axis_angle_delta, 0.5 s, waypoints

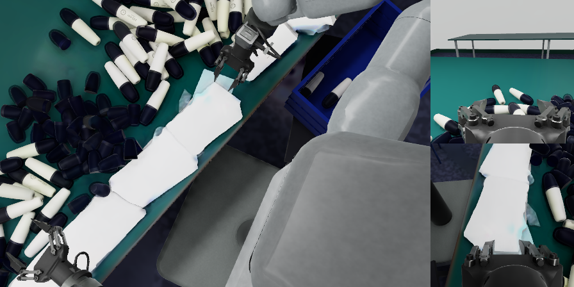R 279 -340 75, 16 46 -87, 98 -17 9, 45. L 530 211 217, 95 -15 -27, -16 -99 -1, 89. Camera 154 -13 1210, 7 -15 -99, -91 -41 0

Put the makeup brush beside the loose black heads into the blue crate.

right position: 15.1 11.0 -1.1; rotation: -0.96 -0.21 0.16 14.6; gripper: 4.6
